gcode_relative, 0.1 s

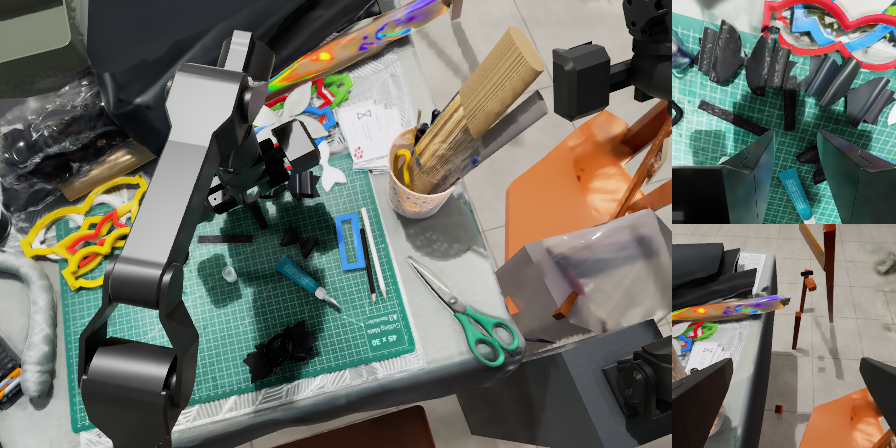R 350 -303 276, 76 2 -64, 3 -100 1, 86. L 389 90 75, 0 0 -100, 17 -99 0, 28. Camera 96 72 778, 30 -10 -95, -32 -95 0

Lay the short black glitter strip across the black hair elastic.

T2 G91 G1 X-1.2 Y0.5 Z-12.3 A0.0 B0.0 C0.0 S27.9
